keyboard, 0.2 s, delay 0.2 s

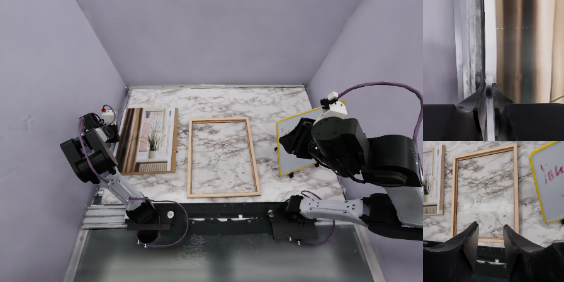R 228 468 271, -21 54 81, 94 33 3, 33. L -495 824 496, -9 73 68, 100 9 4, 9. Camera 853, 0 87 49, 100 0 0

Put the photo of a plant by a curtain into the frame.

L> d13 r26 s1 x9
